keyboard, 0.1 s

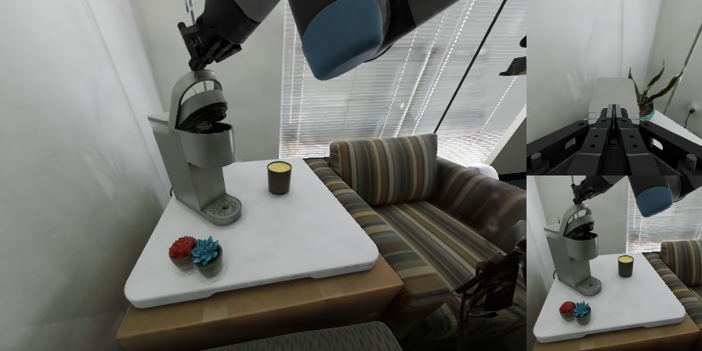R -133 -28 409, -71 48 52, 59 0 81, 1. Camera 378, -1 50 86, 100 2 0

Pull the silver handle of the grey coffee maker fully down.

> d7 f7 s6 i2 j2 x1
